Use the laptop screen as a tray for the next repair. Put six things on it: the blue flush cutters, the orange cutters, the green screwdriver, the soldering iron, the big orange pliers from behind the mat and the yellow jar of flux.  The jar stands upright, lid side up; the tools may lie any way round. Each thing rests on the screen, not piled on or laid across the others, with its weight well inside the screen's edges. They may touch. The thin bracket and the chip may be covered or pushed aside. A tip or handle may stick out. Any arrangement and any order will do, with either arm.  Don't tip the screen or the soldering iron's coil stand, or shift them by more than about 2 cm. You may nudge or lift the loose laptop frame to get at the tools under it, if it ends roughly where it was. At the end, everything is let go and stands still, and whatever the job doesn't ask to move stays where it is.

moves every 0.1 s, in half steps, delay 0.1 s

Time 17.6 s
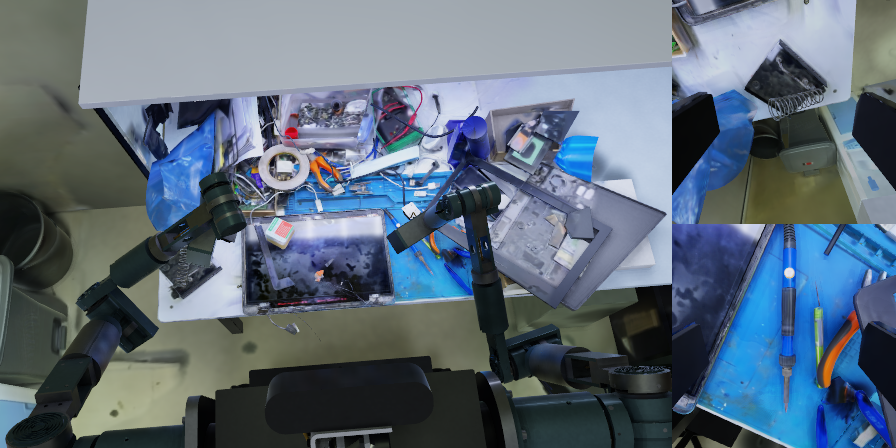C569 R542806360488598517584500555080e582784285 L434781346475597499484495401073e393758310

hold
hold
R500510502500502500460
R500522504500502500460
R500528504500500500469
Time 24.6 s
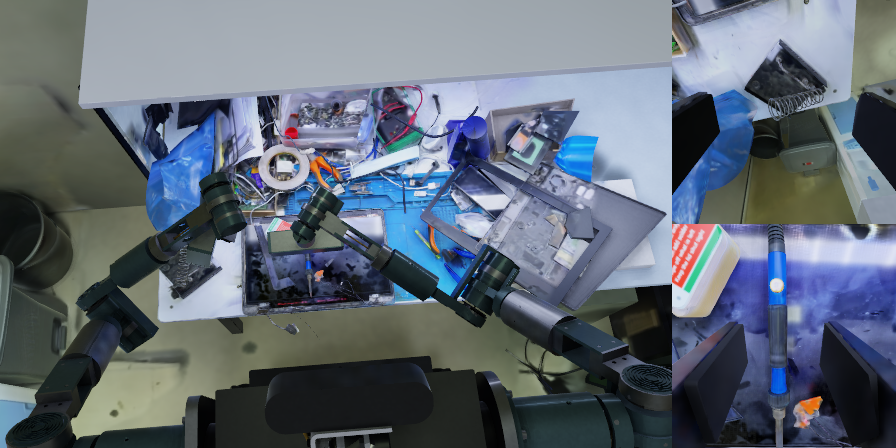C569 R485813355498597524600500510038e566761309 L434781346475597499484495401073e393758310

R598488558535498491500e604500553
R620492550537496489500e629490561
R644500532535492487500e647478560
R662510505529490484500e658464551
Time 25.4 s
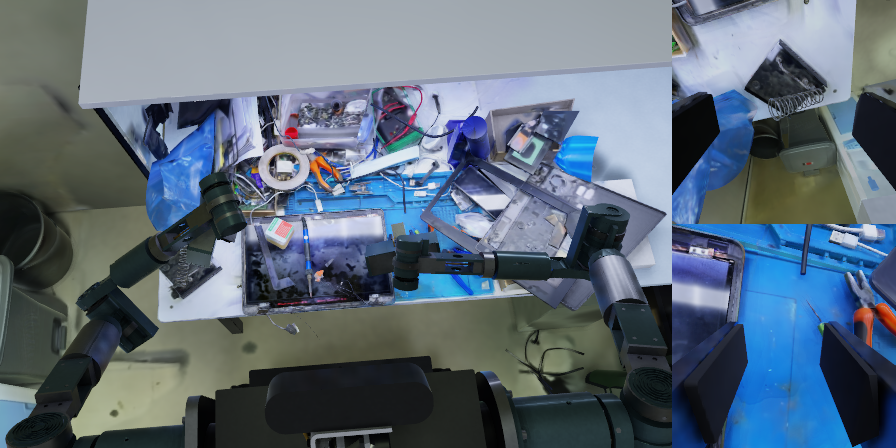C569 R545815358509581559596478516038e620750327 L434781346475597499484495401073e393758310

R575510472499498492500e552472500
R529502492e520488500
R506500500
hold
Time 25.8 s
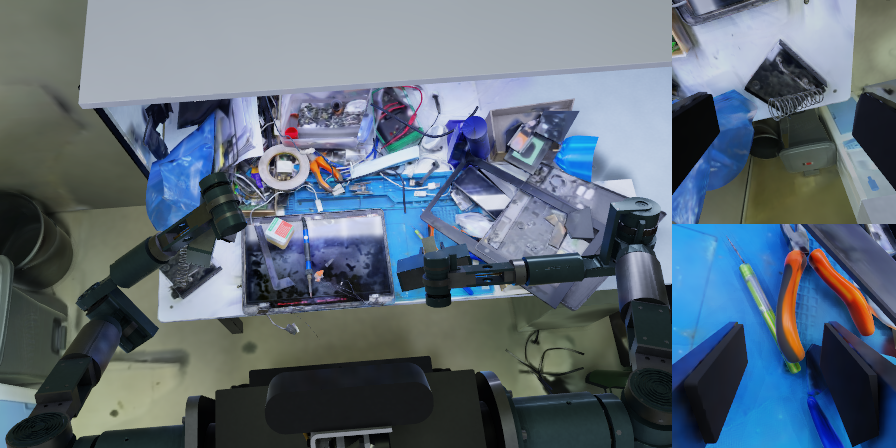C569 R555817354511581558595474517038e630745328 L434781346475597499484495401073e393758310

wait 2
R502502500490494499494
R504502502480490500494
R507500509480490500500
R507502507480488500500
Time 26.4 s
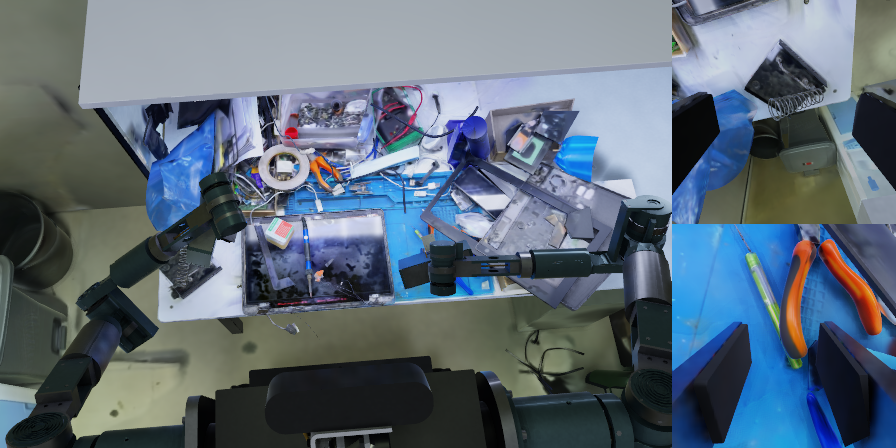C569 R555817354508586550594476525034e632743328 L434781346475597499484495401073e393758310

R505502506478488500500
R506502504478490498500e515470509
R505508510490494499500e505480506
R503514514
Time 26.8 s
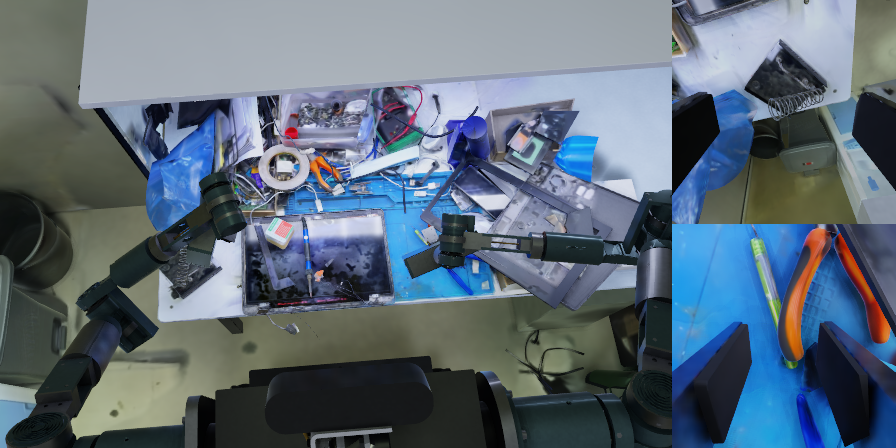C569 R555818355504593537591481536034e636738329 L434781346475597499484495401073e393758310

R503518506
R502516504
R500514504
R500512504
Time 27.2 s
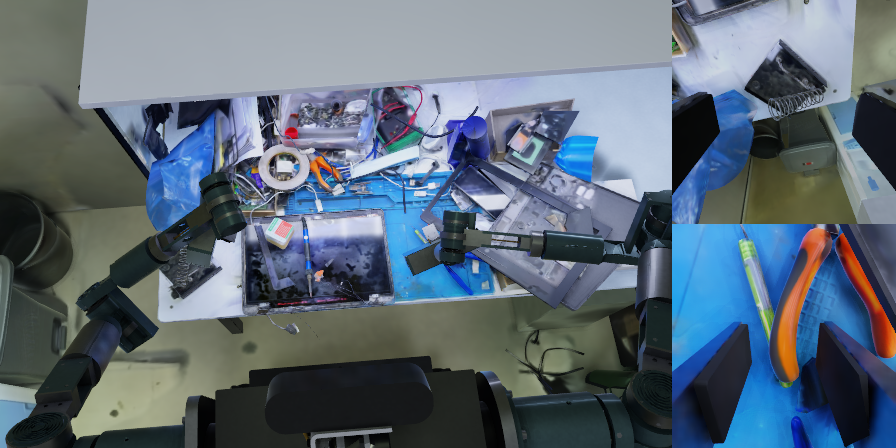C569 R556821357505593537591481536034e637738329 L434781346475597499484495401073e393758310

R502506502500500500467
R500502500500500500467
R500500500500500500485
R500500502500500500485
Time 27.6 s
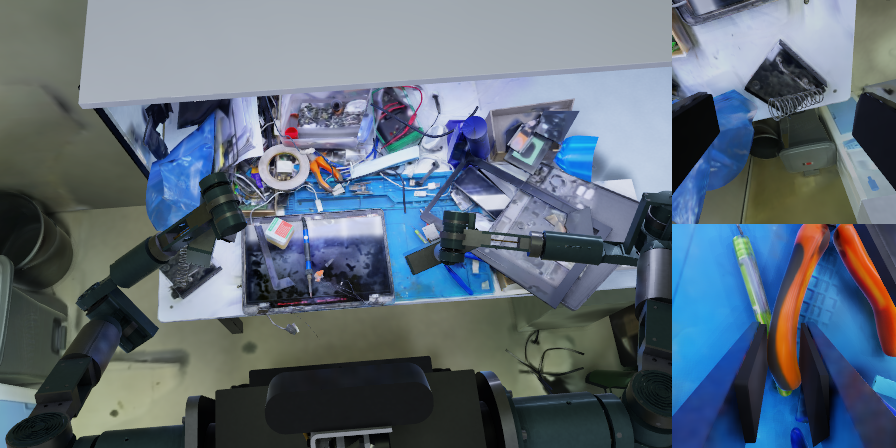C569 R556822358505593537591481536016e637739328 L434781346475597499484495401073e393758310

R500500500500500500485
R494492500
R490484499
R480476500
R472472500
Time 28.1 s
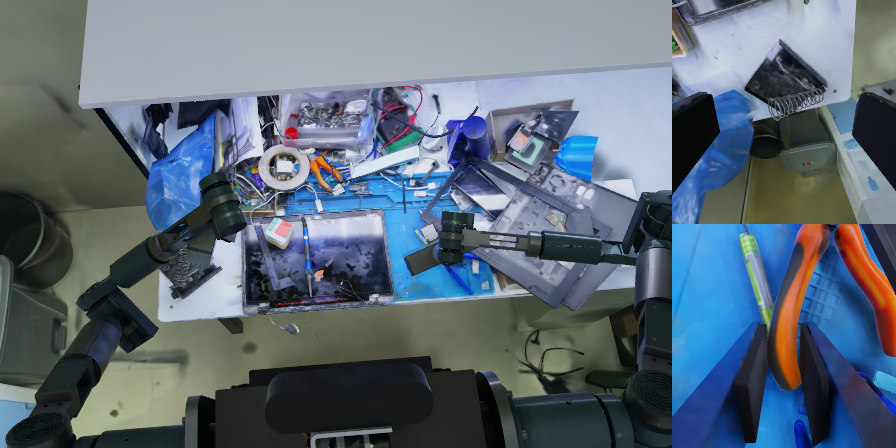C569 R555820357505593537591480536016e635739329 L434781346475597499484495401073e393758310

R480484498
R494496500
hold
hold
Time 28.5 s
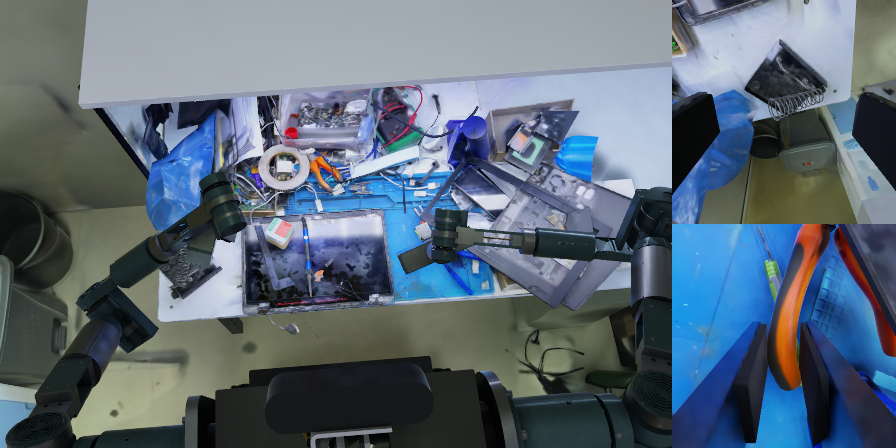C569 R552818357505593537591481536016e633738330 L434781346475597499484495401073e393758310

R490500495500494500490e494500503
R464498479498476498490e479500508
R433498458498454496490e463500515
R413496441499438494490e450498518
R408494428501430492490e442496519
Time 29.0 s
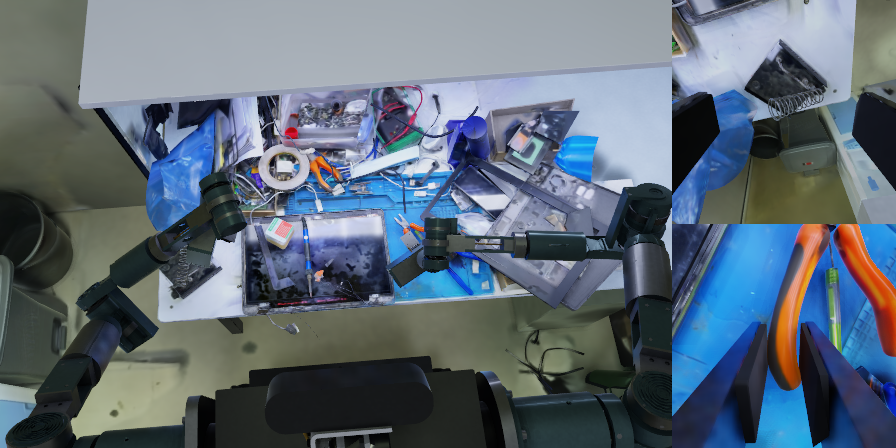C569 R542818351498593536579479558016e628738332 L434781346475597499484495401073e393758310

R410494424502430494490e440494517
R424494427502436494490e447494514
R443494439502448494490e455494510
R465496463502470496490e471496506
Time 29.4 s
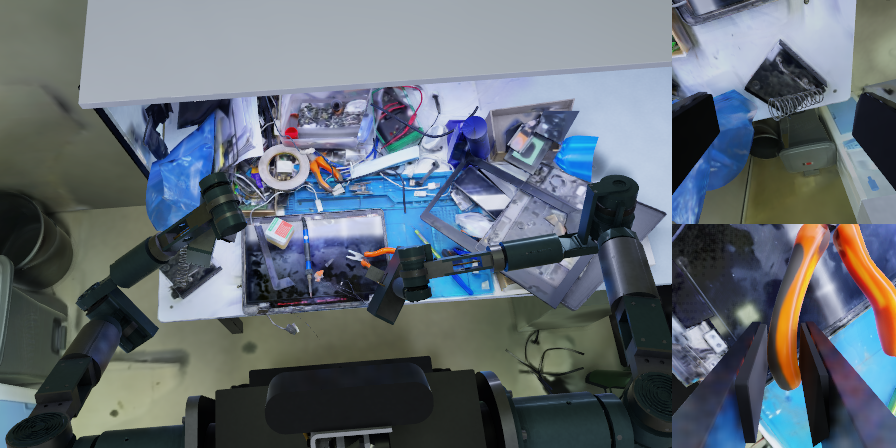C569 R524816335485593534540475588016e617737336 L434781346475597499484495401073e393758310

R487498487502490500490e490498503
hold
hold
hold
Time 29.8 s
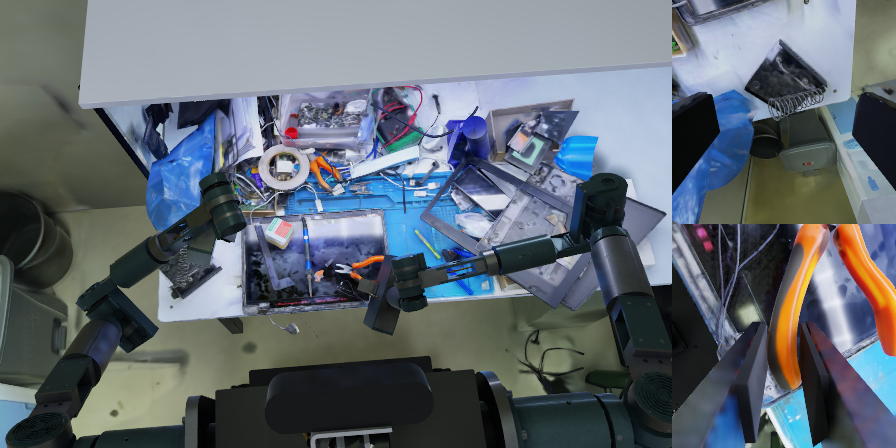C569 R521816331482593533531474591016e613736336 L434781346475597499484495401073e393758310

hold
R502510500
R502520500
R502522502498500498490
R500516500
R500506500500500500514
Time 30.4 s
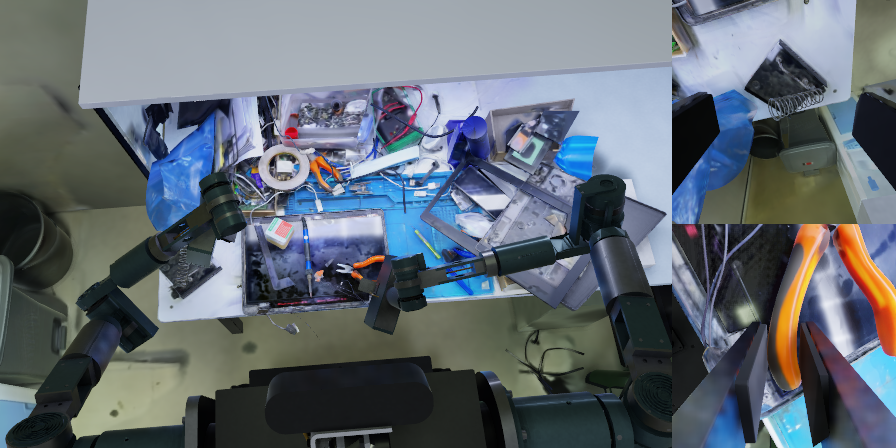C569 R522819332483593533531474591016e614737336 L434781346475597499484495401073e393758310

R500502500500500500513
hold
hold
hold
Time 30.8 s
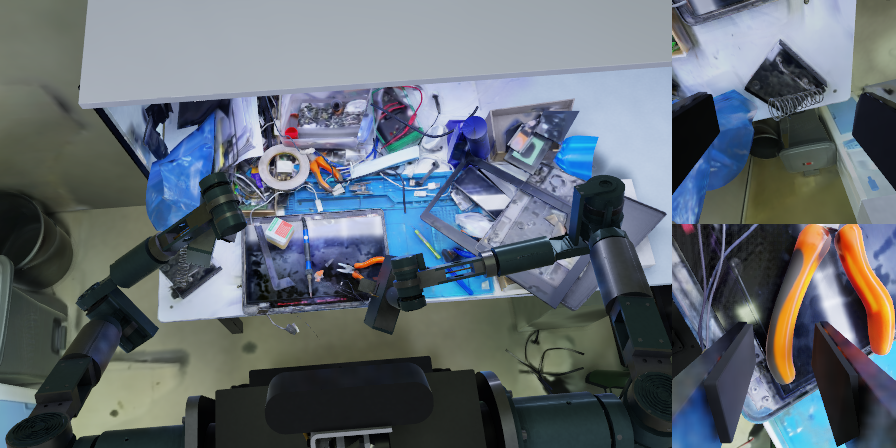C569 R522820332483593533532474591029e613737336 L434781346475597499484495401073e393758310

hold
R502480498
R502460496
R500460496
R500466496
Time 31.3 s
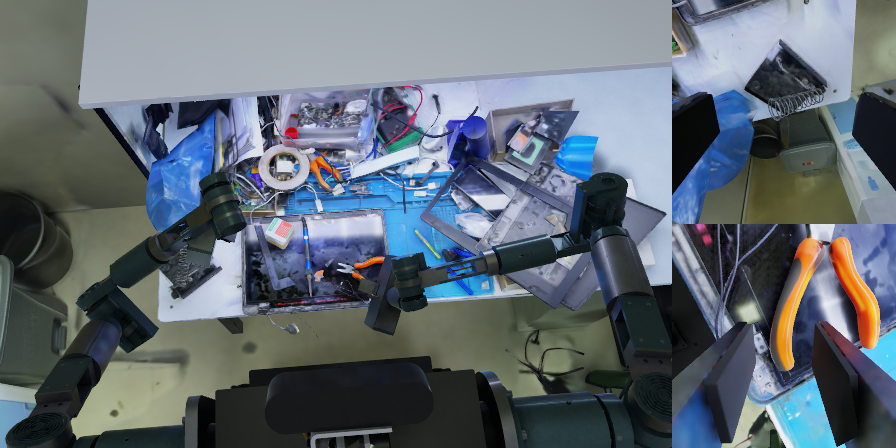C569 R522815331483593532531474592029e613736336 L434781346475597499484495401073e393758310

R500482500e499478508
R500496502e500484506
hold
hold
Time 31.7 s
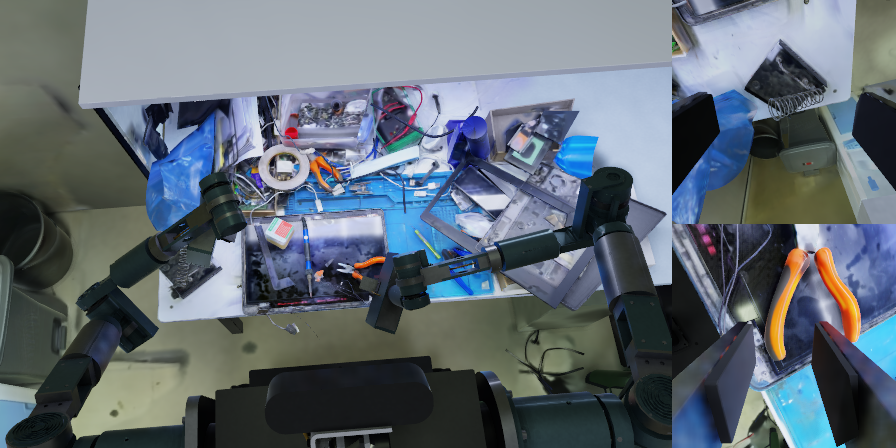C569 R522812331483593532531474591029e614733338 L434781346475597499484495401073e393758310

hold
R519506518496510500500e516498497
R567518558484536495500e555498491
R623526594475564492500e594494482
R652522605472576496500e613490471
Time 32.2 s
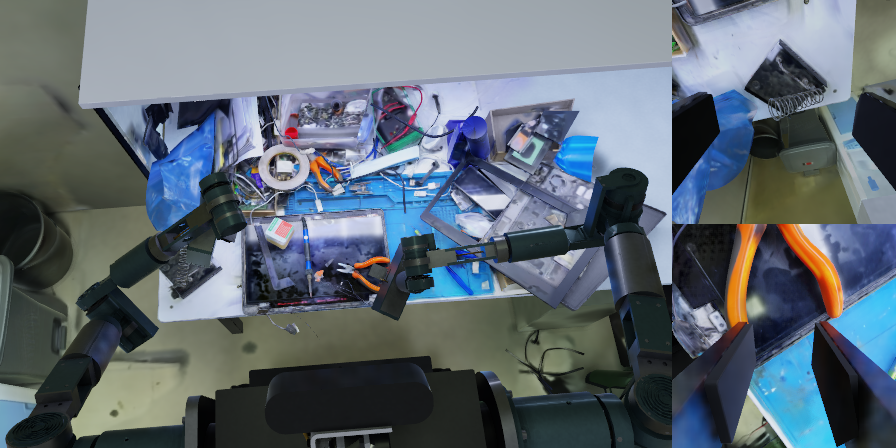C569 R536815342493597525553483583029e623732336 L434781346475597499484495401073e393758310

R645512592474570498500e603488466
R601506561484548499500e566490475
R540502523496520500500e525496490
R508500503
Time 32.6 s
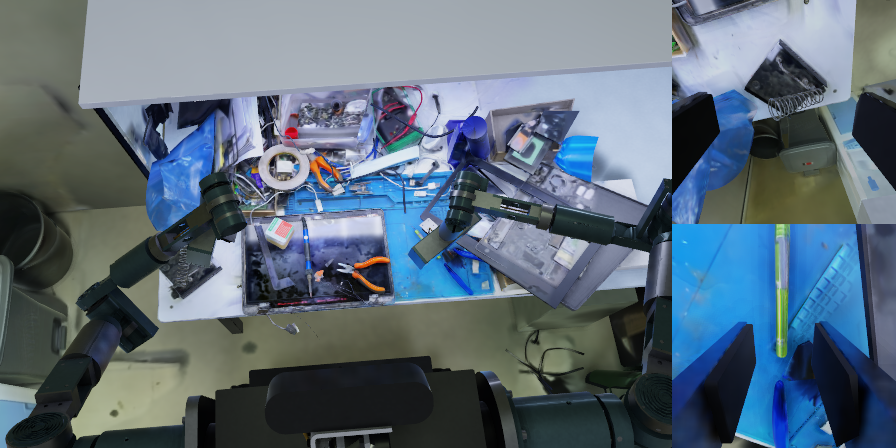C569 R558817355502599513579491560029e639730331 L434781346475597499484495401073e393758310

hold
hold
hold
R498512504500500500494
R496524506500500500494
